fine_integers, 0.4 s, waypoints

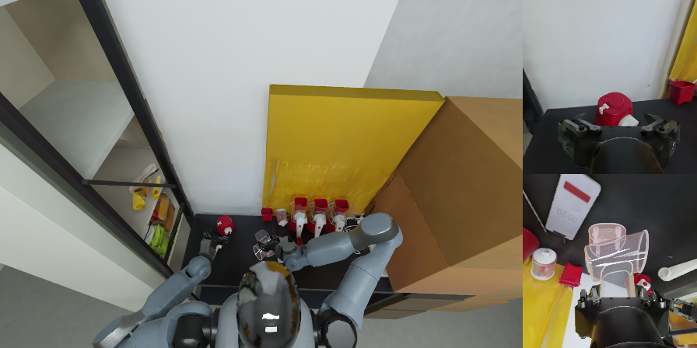R 420 -4 156, 58 43 -69, -60 80 0, 58. L 487 232 116, 86 -15 -49, -16 -99 0, 103. Camera -62 30 1275, 64 -2 -77, 1 -100 3
42010,-413,15564,-7452,22322,3176,5818,48655,23219,11622,26347,-2153,15307,10320

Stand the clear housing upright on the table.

41947,-1047,14736,-8629,19326,5165,1704,48647,23220,11611,26347,-2156,15301,10277
